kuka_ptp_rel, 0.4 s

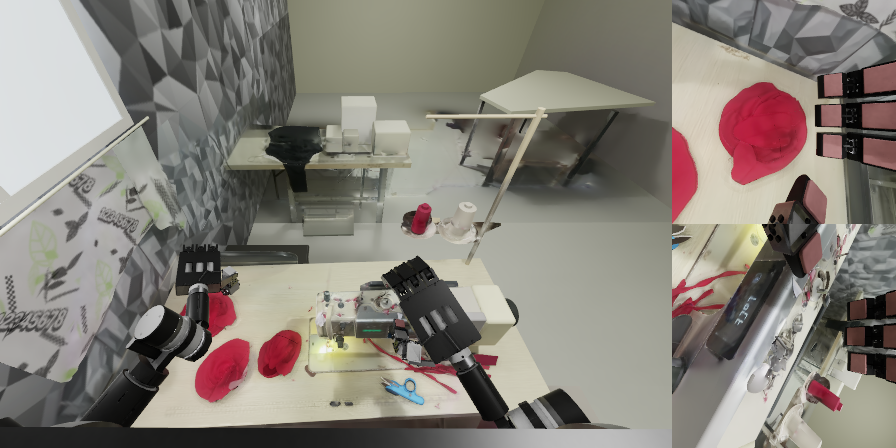R joints 91 -80 -109 -99 -20 -16 12, 472 -154 255, 35 87 -36, 94 -31 16, 80, tips -29 90 162, -5 172 196, -11 196 172, -8 216 143. L joints 60 77 123 86 46 -55 130, 624 392 143, 64 -44 -63, -44 -88 17, 42, tips -22 -99 157, -31 -139 156, -36 -161 132, -36 -179 105. Torso joints 14. Base. Camera 107 0 884, 73 1 -68, 0 -100 -1

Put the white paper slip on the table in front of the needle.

R: PTP_REL {A1 0.21, A2 -0.02, A3 -0.09, A4 0.59, A5 -0.23, A6 -0.29, A7 -0.16}
R: GRIP(44.2)
R: SET_thumb({thumb_x 2.8, thumb_y 1.5, thumb_z -1.5})
R: SET_index({index_x -24.4, index_y -36.5, index_z -32.4})
R: SET_middle({middle_x -24.3, middle_y -39.0, middle_z -32.0})
R: SET_ring({ring_x -24.6, ring_y -38.8, ring_z -29.3})
L: GRIP(41.6)
